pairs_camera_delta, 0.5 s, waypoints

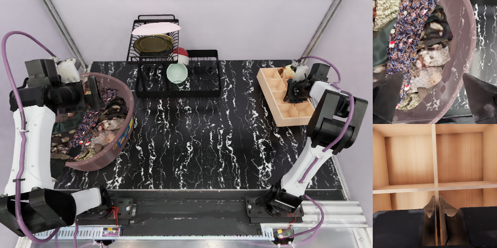R 451 -115 983, -10 -15 98, 99 -6 9, 4. L -327 -65 736, 11 -20 97, 99 -9 -13, 87. Camera 855, -1 -51 -86

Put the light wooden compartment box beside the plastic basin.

R: position x=-149 y=+121 z=-99 rotation rx=+4.3 ry=-10.8 rz=-18.6 grip=-4 | L: position x=+0 y=+0 z=+0
